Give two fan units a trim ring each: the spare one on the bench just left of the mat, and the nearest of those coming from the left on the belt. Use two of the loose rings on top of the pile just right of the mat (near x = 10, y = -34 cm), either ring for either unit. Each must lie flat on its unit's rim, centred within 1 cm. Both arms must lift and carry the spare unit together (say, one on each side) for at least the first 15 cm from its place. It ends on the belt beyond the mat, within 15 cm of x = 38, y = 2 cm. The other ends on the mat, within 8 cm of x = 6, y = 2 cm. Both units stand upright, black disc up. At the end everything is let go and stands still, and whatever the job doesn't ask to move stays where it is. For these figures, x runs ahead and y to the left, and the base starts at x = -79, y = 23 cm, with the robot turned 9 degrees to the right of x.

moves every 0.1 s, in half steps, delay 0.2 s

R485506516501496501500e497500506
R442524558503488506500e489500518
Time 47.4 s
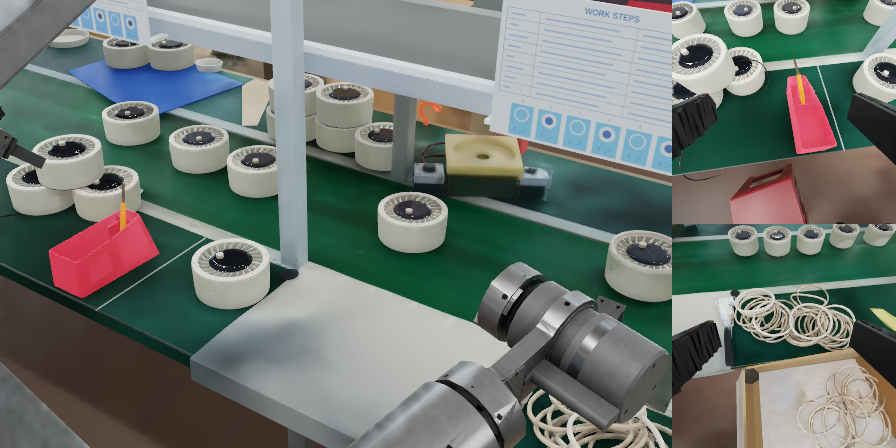C531 R570640412550567555575498434096e482603310 L362657573548569555575500434096e270606473 E500547

R386542609504478510500e480502537
R331552647506468513500e469500552
R282554671509460516500e460498566
R242550677509454516500e455494576
R220542668508452512500e454488583
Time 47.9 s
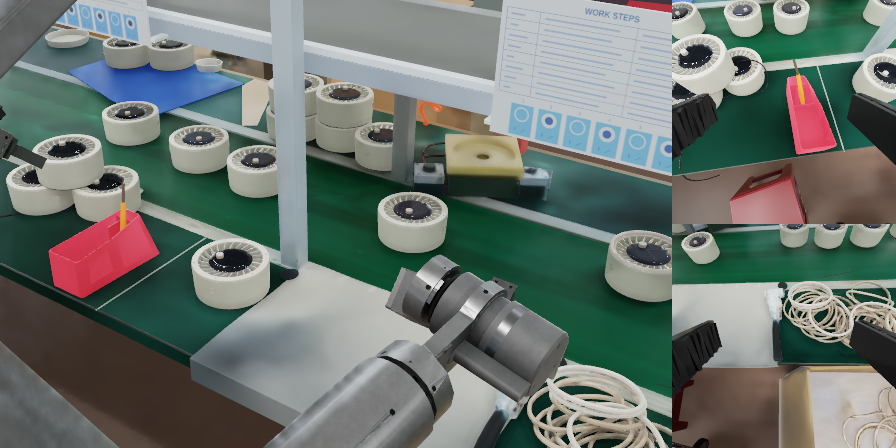C531 R534651443528568568588509454096e476602319 L363657573548569555575500434096e270606473 E500547

R211534646508454509500e452482584
R215526618507456505500e452476584
R242522588504458499500e454472580
R280518564505462493500e457468574
R324514547505470490500e461468567
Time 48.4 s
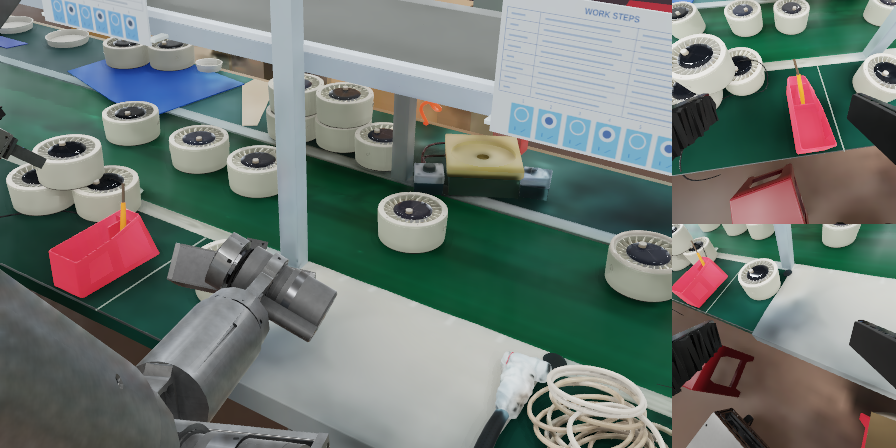C531 R457661480492564576599516496096e464598340 L362657574548569555575500434096e270606473 E500547

R367514532504476486500e467468556
R407510522504480486500e472472544
R441506515503486489500e480480532
R470502508502494493500e489488518
R489500502e495496507
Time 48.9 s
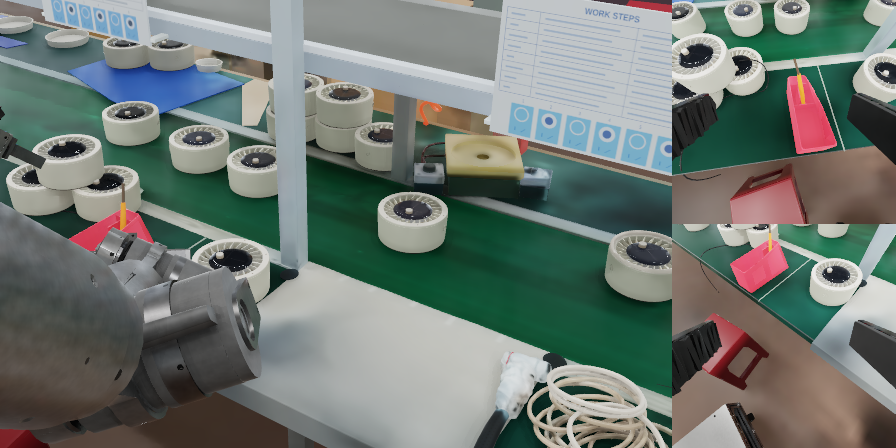C531 R424665488483563576598504518096e456591355 L362657574548569555575500434096e270606473 E500547

hold
hold
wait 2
R498506510500500500460 L508502490500500500460
R498512518500500500460 L516504482500500500460
R496512522500500500460 L519504480500500500460
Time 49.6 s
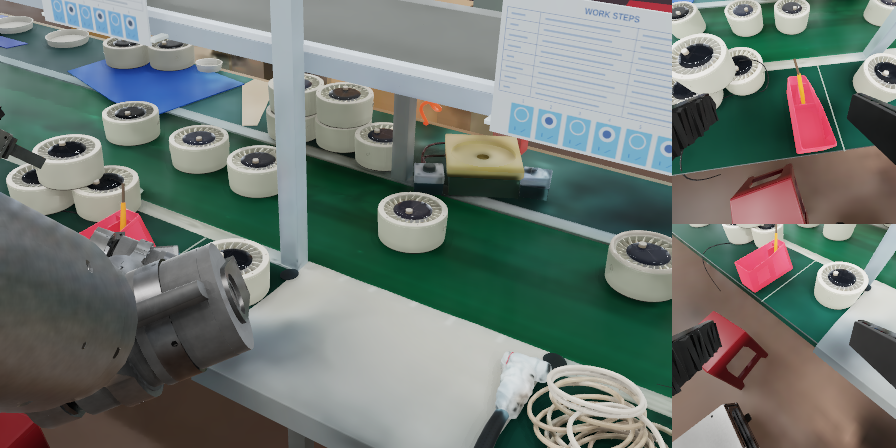C531 R423666489483563576598504519071e454588358 L363658573548569555575500434071e271606472 E500547

R495514521500498500460 L519502480500500500460
R496514520500498500460 L519504480500500500461
R499514523501500499474 L519504480500502500475
R499518523e483518520 L521508481
R498518521e483514520 L521508481
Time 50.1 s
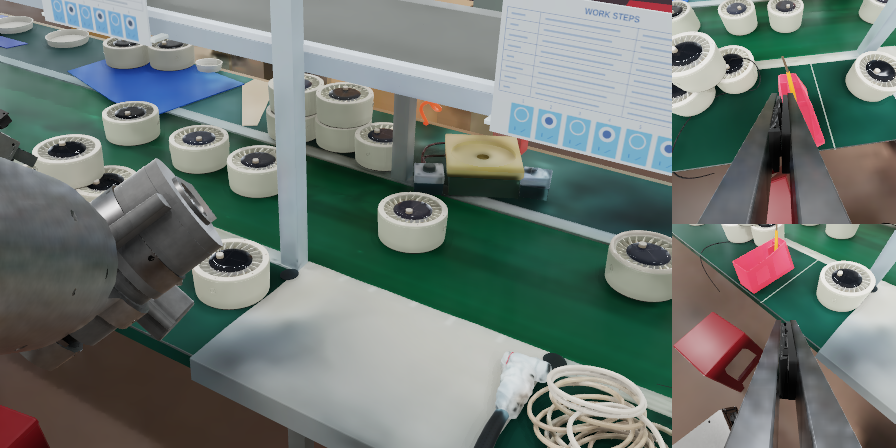C531 R422670495483563576598504519000e449585366 L368659567548569555575501434000e275611468 E500547

R495516521 L519506480
R496516522 L519508480
R496518522 L519508480
R498518521 L519506480
R498518521 L521506481
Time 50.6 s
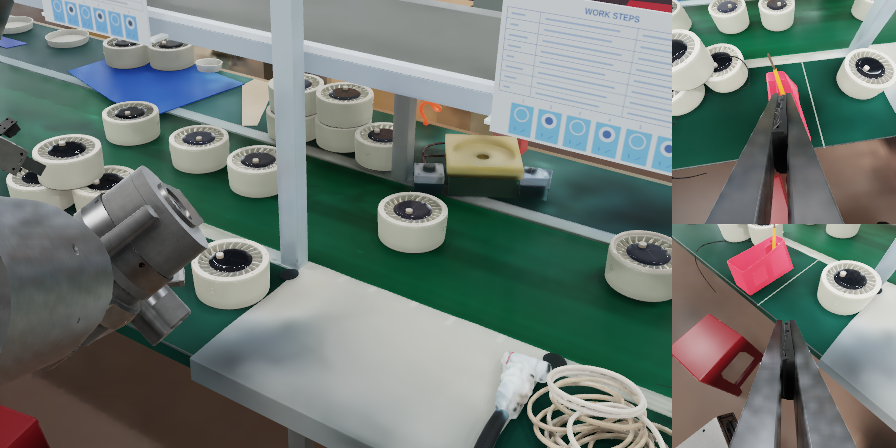C531 R422674501483563576598504519000e446590371 L373660561548569555575501434000e278621465 E500547

R496518520 L521508481
R496518520 L519508480497500500500
R498516521 L519506480
R496516522 L521506481
R496518522 L521508481
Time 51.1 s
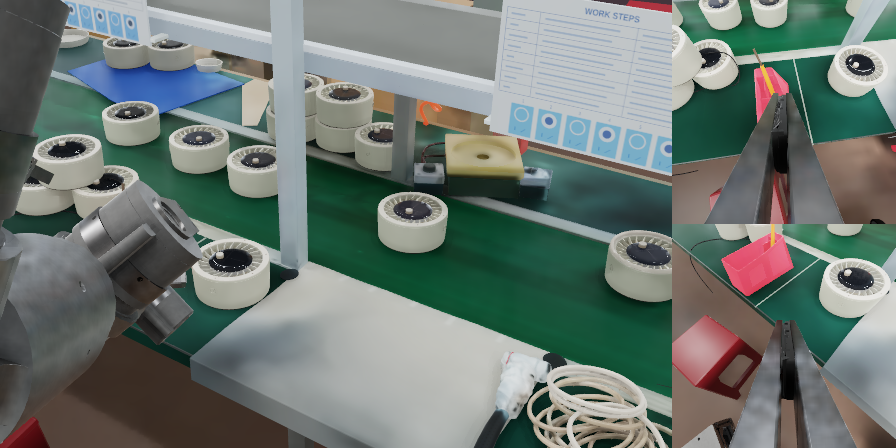C531 R421678506483563576598504519000e444596376 L378661556547570554575500434000e284632464 E500547

R498518521 L521508481
R496518520 L519506483
R496516520 L518506484
R498510513 L513506488
R499510511 L512506489
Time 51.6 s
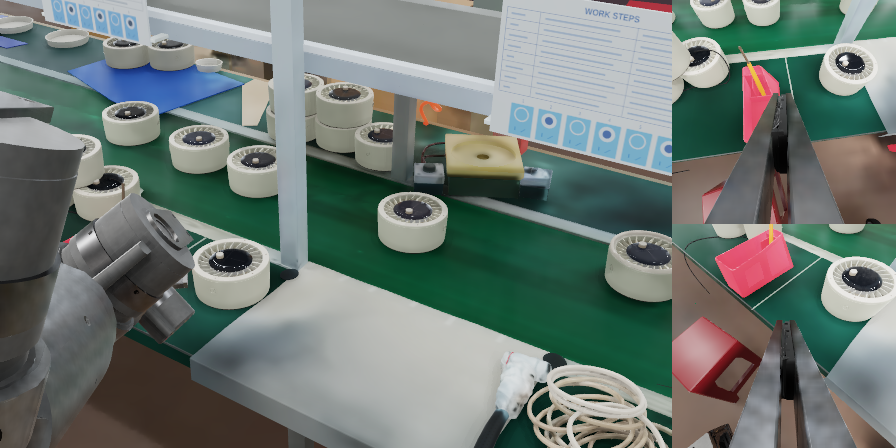C531 R420682511483563576598504519000e442600380 L383662551547570554575500434000e290642463 E500547

R499510514 L512504486
R498512513e508516512 L513506488500502500500
R497510511e509514510 L512504489
R499508511 L510502491
R499510511 L509504492
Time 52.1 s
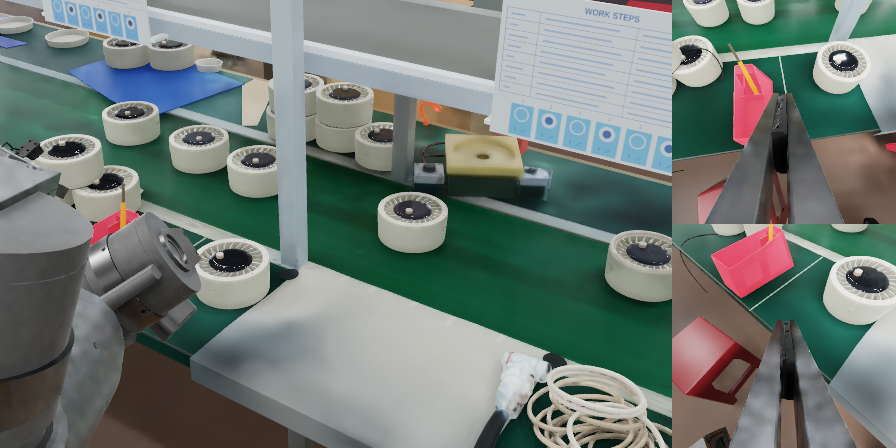C531 R420684514483563576598504519000e442604383 L385663548548570553575500433000e295649463 E500547

R500508508 L507504493
R498506507 L507504493
R498506507 L507502493
R498506507 L507502493
R500506506 L506502495
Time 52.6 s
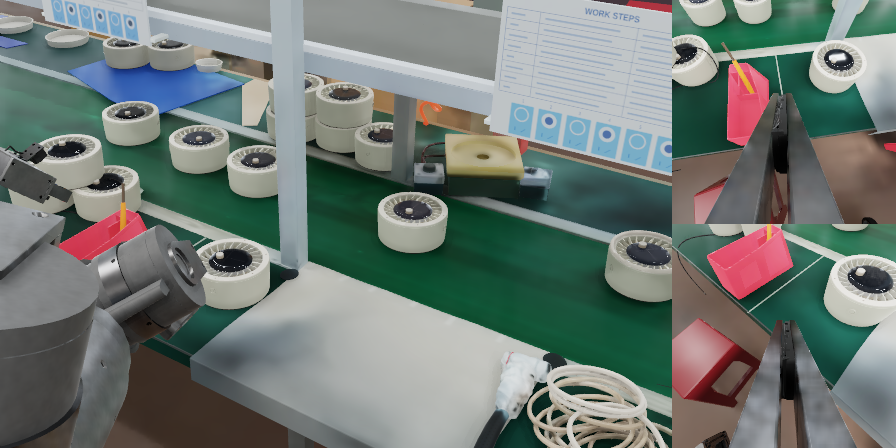C531 R420686517483562576598504519000e442607384 L387663546548570553575500433000e298654463 E500547

R500504506 L504502496
R500504506 L504502496
R498504504 L506500497
R500504503 L506500497
R500504503e510504505 L504502496
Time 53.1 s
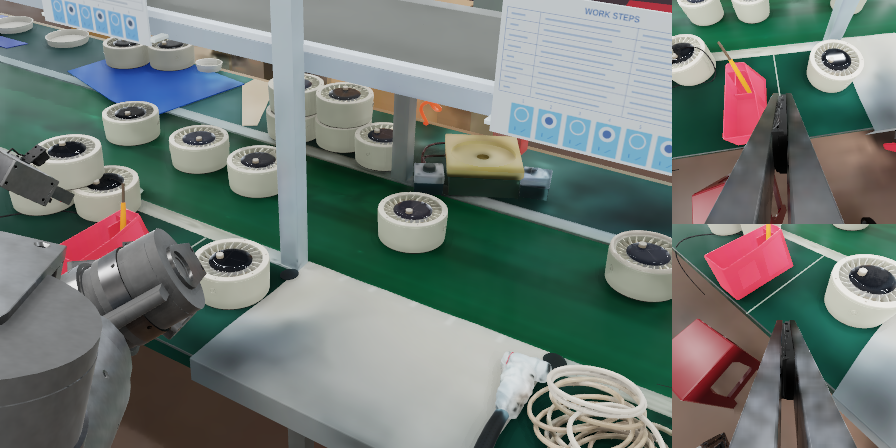C531 R419687518483562576598504519000e442608386 L389664545548570553575500433000e301657463 E500547

R498504504e511504506 L504502496
R501502504 L503500497e501512510
R501502504 L503502497e499512511
R498504504 L503502497
R500504503 L504502496
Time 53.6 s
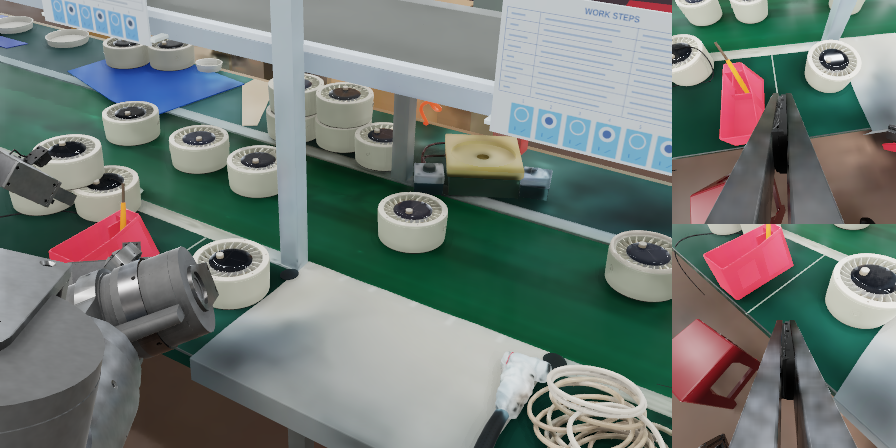C531 R419688519483562576598504519000e443609387 L390664544548570553575500433000e303660464 E500547

R500504503 L504500496
R500504506 L503500497
R498504504 L503502497
hold
hold
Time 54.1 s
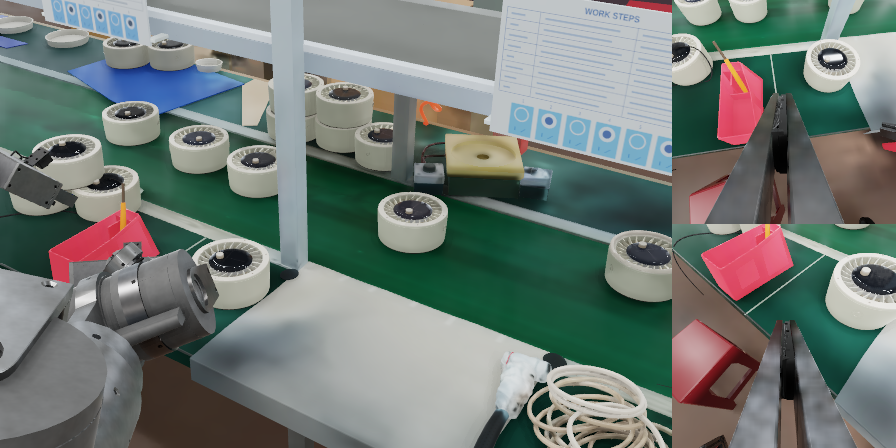C531 R419689520483562576598504519000e443610387 L390664543548570553575500433000e304661464 E500547

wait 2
R499500499e500500500
R494504497500500503500e504510496
R490508492500498508500e512524489
R491512490501498510500e518540481
R495516486502500511500e520550474
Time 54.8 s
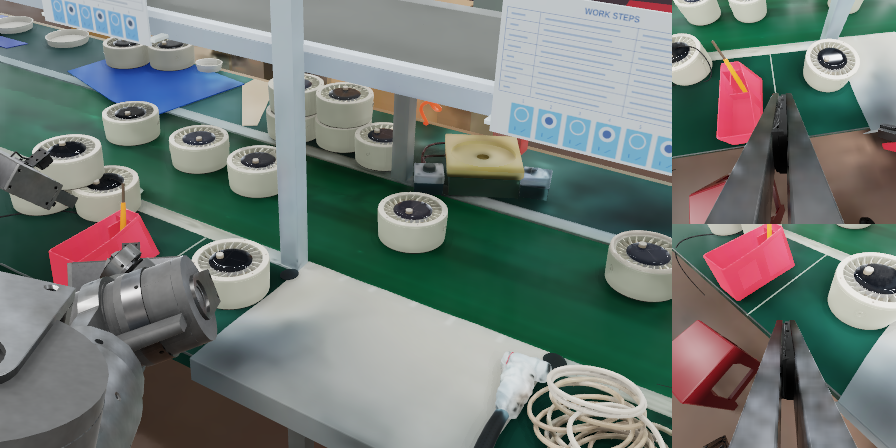C531 R417689519479561576598508520000e445616384 L390664543548570553575500433000e304662464 E500547

R504516480504500513500e526560466
R518516475505502512500e528566456
R535520471505504512500e525572447
R556520463504506510500e527574440
R576518456504510507500e529576431
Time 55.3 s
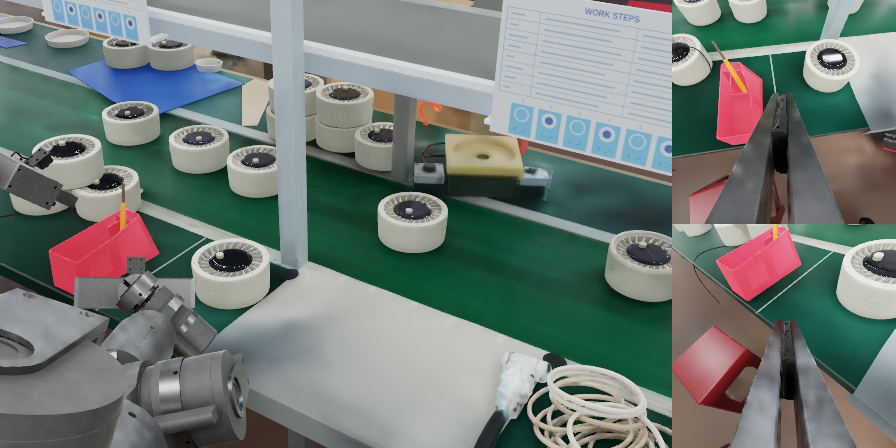C531 R422692513474555579596518519000e451632373 L390664543548570553575500433000e304662464 E500547

R593520448504512504500e527576422
R606524439506514500500e527572416
R618522431504516496500e527568411
R623522421502514493500e524558411
R625518417503514492500e522552410
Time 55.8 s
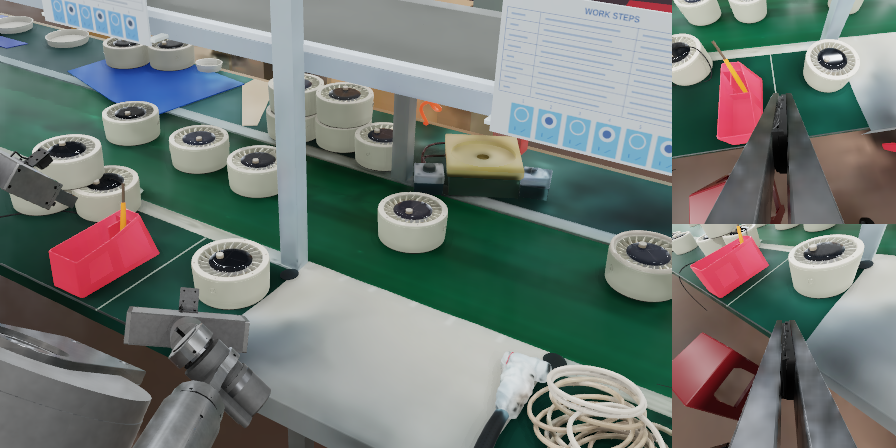C531 R446695500482551584598518510000e458648355 L390664543548570553575500433000e304662464 E500547

R619514417501516489500e520544415
R609514418498514489500e518534422
R593506424501510489500e513528431
R575504437499510490500e510520442
R555502453499508493500e509514459
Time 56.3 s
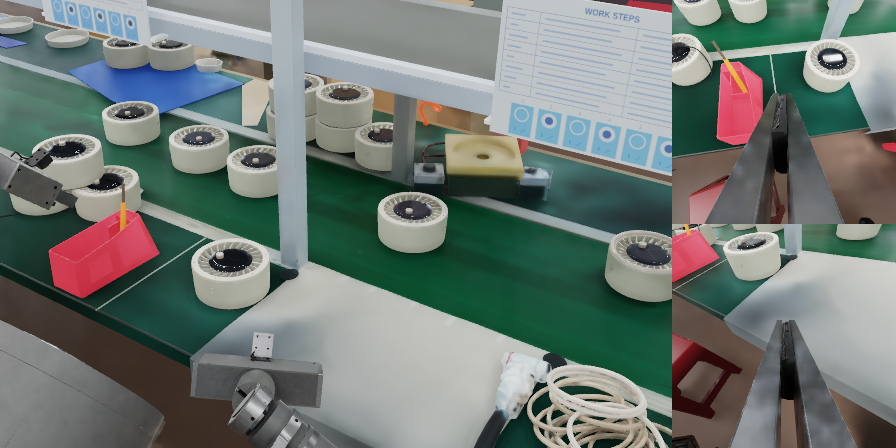C531 R479697477499551586600507497000e463660333 L390664543548570553575500433000e304662464 E500547

R531500472e505508476
R511504488e502504490
hold
hold
hold
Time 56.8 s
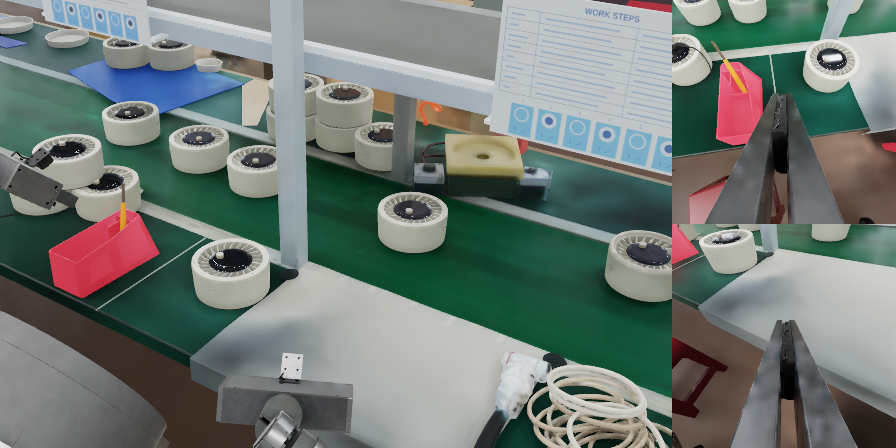C531 R485697471503551586600505494000e464662327 L390664543548570553574500433000e305662465 E500547

hold
L512500495501504501500e501500504
L544498477506514503500e507498510
L581496456511526506500e513496518
L610500433518536511500e521492527
L625508411523544514500e524490532
L627520396526548517500e528486537
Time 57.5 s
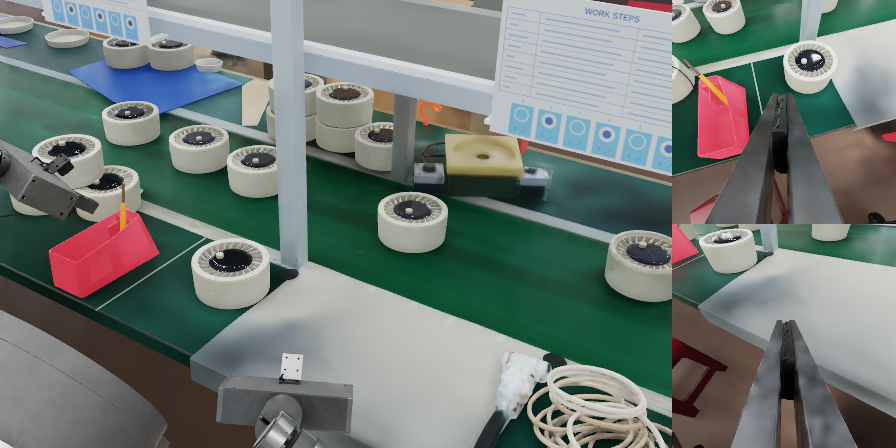C531 R485697471503551586600505494000e464662327 L407664533554568549560510421000e308660469 E500547

L619534390529550520500e532484538
L602550389531550523500e534482537
L583566398534546523500e532480536
L562576414534542523500e530480533
L542580433533538524500e530480530
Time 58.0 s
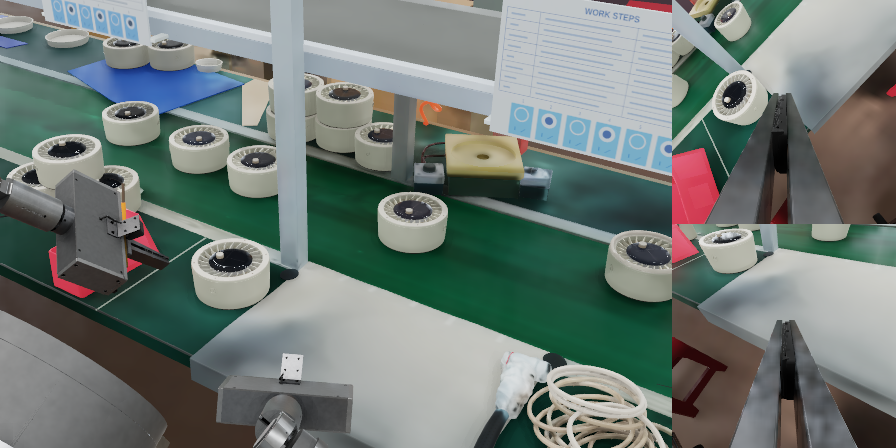C531 R485697471503551586600505494000e464662327 L438676503563567541513542410000e316656478 E500547

L525578456531530523500e526482525
L514568477526524520500e520484519
L508550488518518514500e515488516
L503528494511510506500e508494509
L500510500e504498502
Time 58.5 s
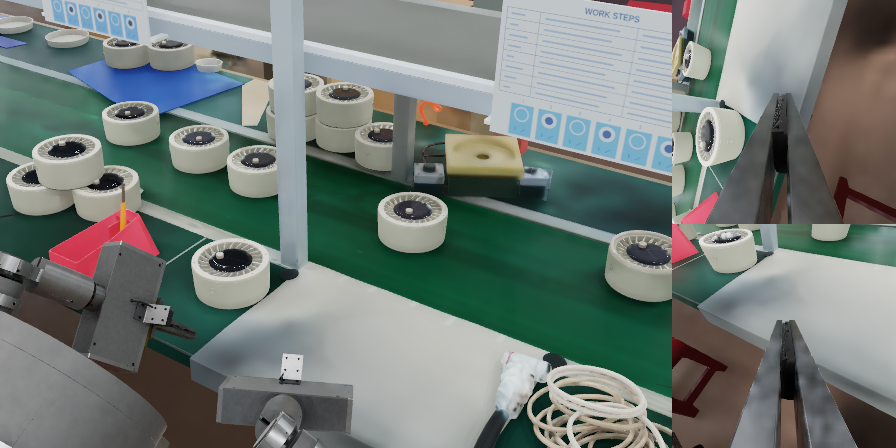C531 R485697471503551586600505494000e465662327 L445696491561568541478564426000e322651484 E500547

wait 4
B505499506
B510497511
B514496514
B518495517
B520494519
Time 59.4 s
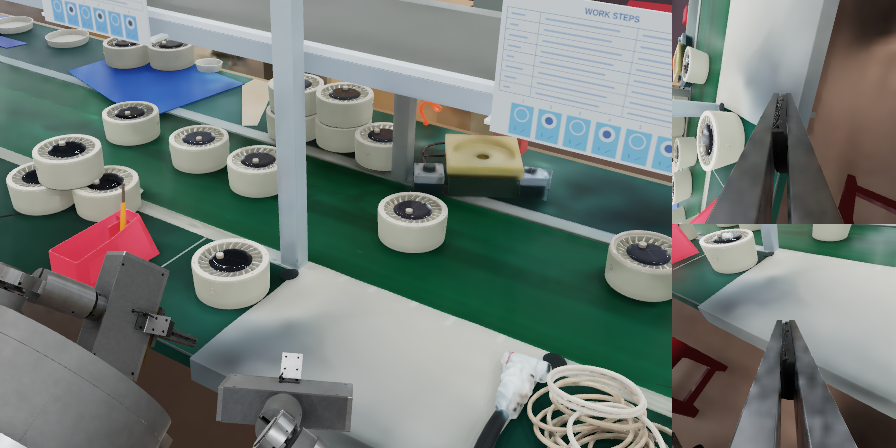C531 R484697474501551586600505495000e466662329 L444696493560568542479564427000e322651486 E500547

B521493519
B521493520
B522493520
B521493520
B521493520
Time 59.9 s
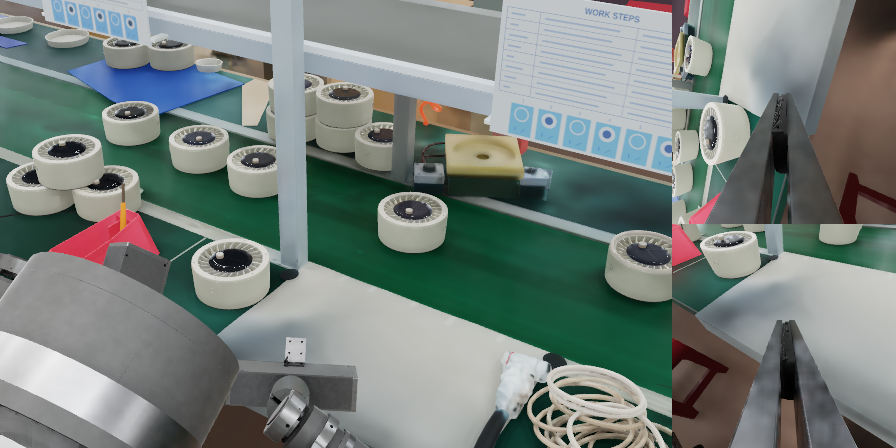C531 R485697482498551586600505499000e473662337 L444696500558568544482564426000e322651487 E500547

B521493520
B521493520
B521493520
B521493520
B522493520
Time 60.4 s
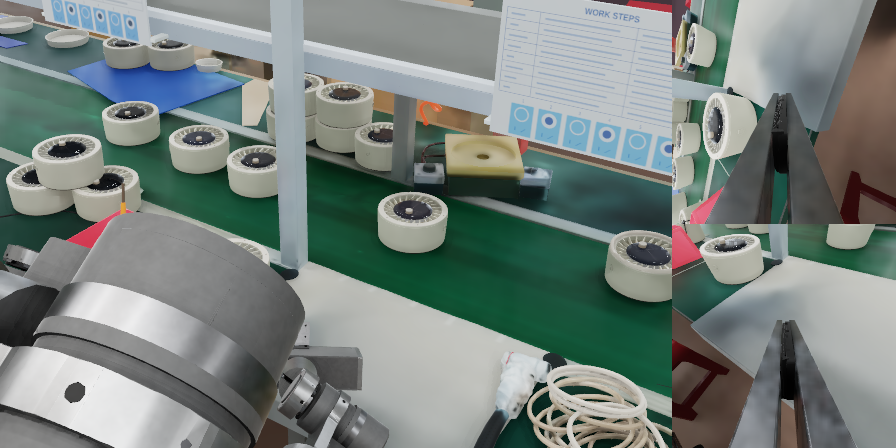C531 R485697490495551586600505503000e478662344 L444696507557568547484564425000e322651489 E500547

B522493520
B522493520
B521493520
B521492520
B521492519
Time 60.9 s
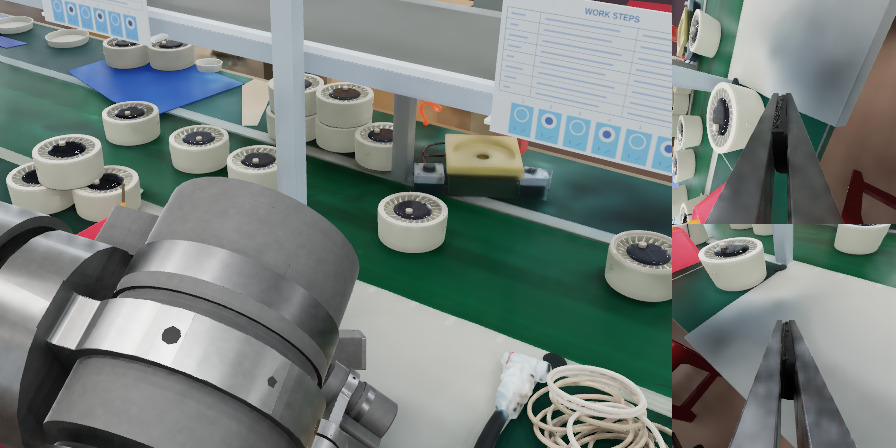C531 R485697499491551586600505507000e484662353 L443696514555568549488564425000e322651491 E500547

B521492519
B521493519
B521493520
B521493520
B521493520
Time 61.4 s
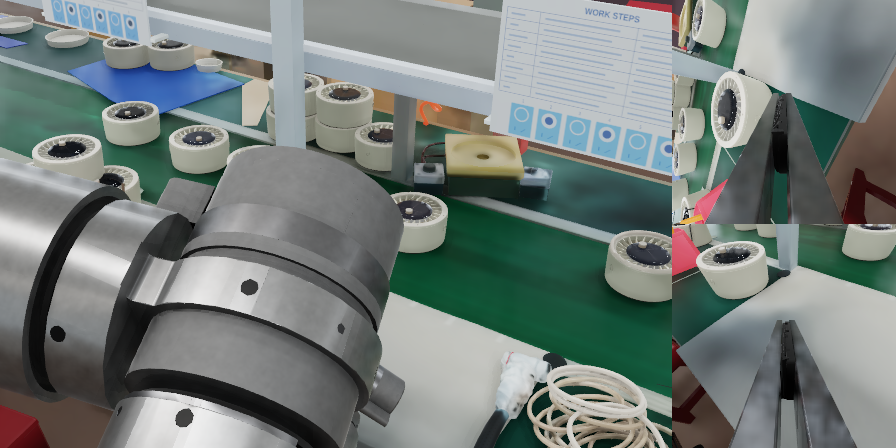C531 R485697509487551585599505512000e491662363 L442696521552568551491564424000e322651493 E500547

B521493520
B521493520
B521493520
B521493520
B521492520
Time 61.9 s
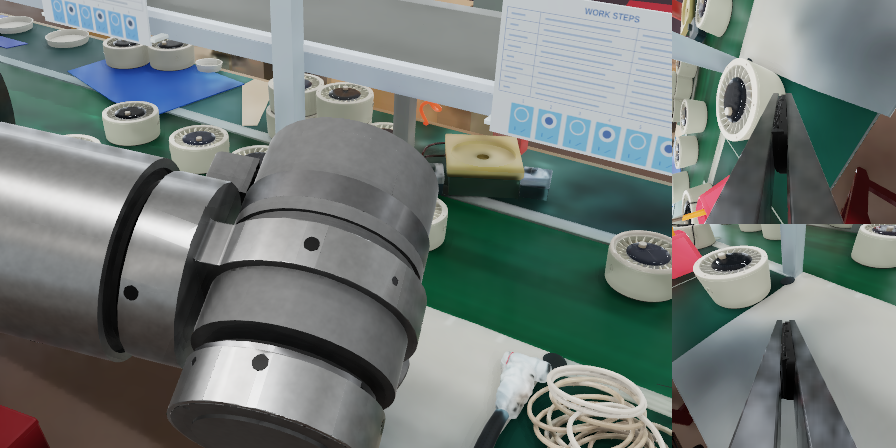C531 R484697517484551585599505516000e496662371 L441696528550568553494564424000e322651495 E500547

B521492520
B521492520
B521493520
B521493520
B520493519
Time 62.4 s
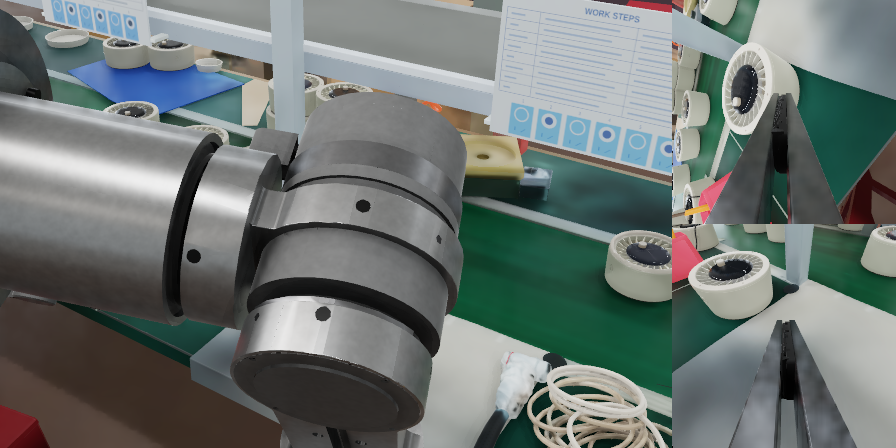C531 R483697527480551584598505520000e501662382 L439696535548568556497564424000e322651497 E500547

B520493519
B520493519
B521492520
B521492520
B521492520
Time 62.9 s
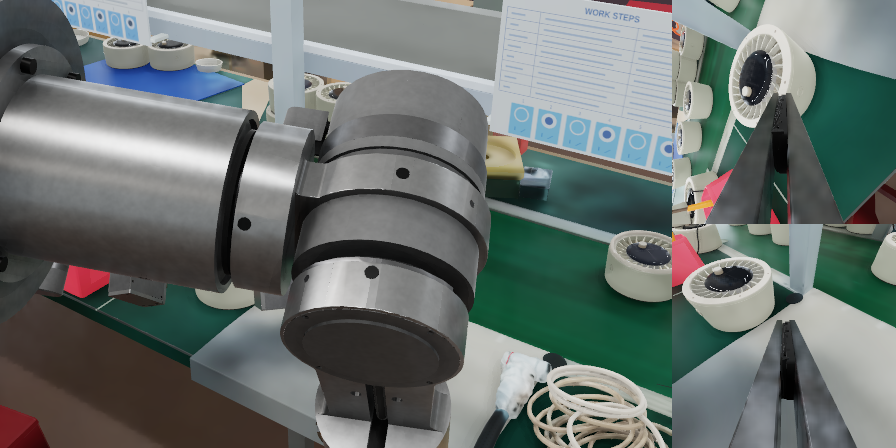C531 R481697535477551583597505524000e505662391 L437696542545568558501564424000e322651499 E500547

B521492520
B521493520
B521493520
B521493520
B521493520
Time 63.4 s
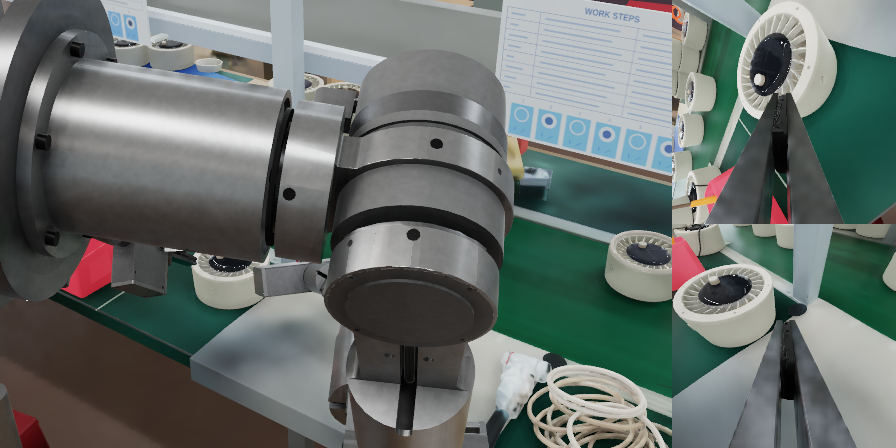C531 R480697543473551582596505528000e509662400 L435696548543568559504564424000e322651501 E500547

B521493520
B521494520
B521494520
B521494519
B521495519
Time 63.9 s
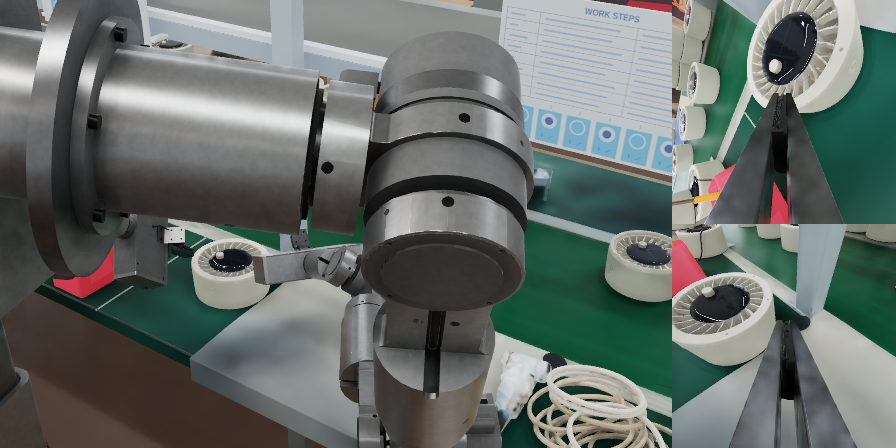C531 R477697552470551581594505532000e514662410 L433696555540568561507564424000e322651503 E500547

B521495520
B522495520
B517496515
B512497510
B508499506
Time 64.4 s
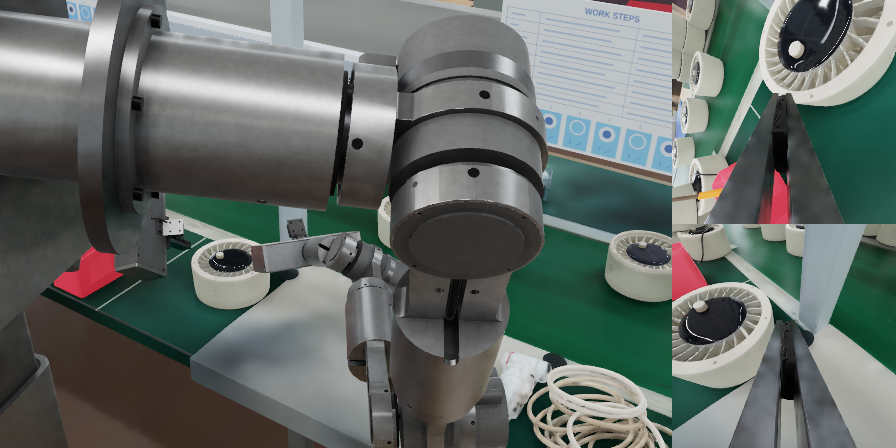C531 R475697559467551579593505536000e516662418 L431696561538568563510564424000e322651504 E500547

hold
hold
hold
hold
hold
